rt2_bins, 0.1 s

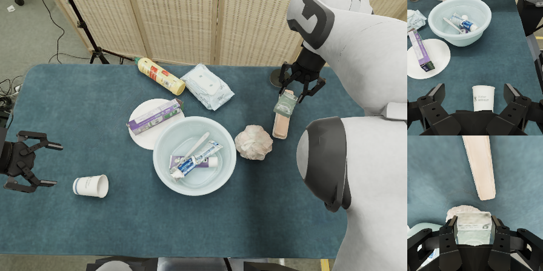R 585 -254 163, -42 21 -88, -43 -90 -1, 45. L 301 390 214, 8 -67 -74, -100 -7 -5, 85. Camera 144 4 860, 38 1 -93, 6 -100 1

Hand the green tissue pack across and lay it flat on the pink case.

0 130 126 115 128 128 132 240 127 132 117 126 128 129 0
